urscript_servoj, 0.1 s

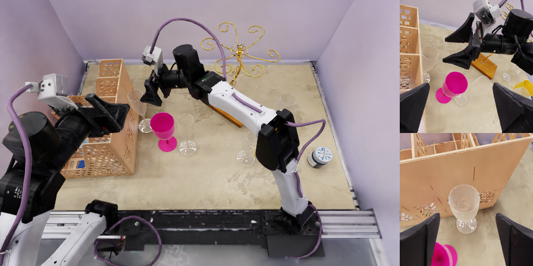R joints 42 126 117 -10 -35 -11, 394 184 246, 17 94 -28, 98 -18 -1, 77. L joints -12 37 65 -37 4 -25, 223 230 380, 95 -28 -17, -18 -89 42, 87. Camera -112 9 859, 48 0 -88, 0 -100 0
servoj([0.7390, 2.2015, 2.0355, -0.1758, -0.6183, -0.1996]) # right
rq_move(30) # right
servoj([-0.2138, 0.6430, 1.1366, -0.6514, 0.0660, -0.4322]) # left
rq_move(0) # left

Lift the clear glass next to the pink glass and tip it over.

servoj([0.7671, 2.2526, 2.0492, -0.1316, -0.5891, -0.1852]) # right
rq_move(33) # right
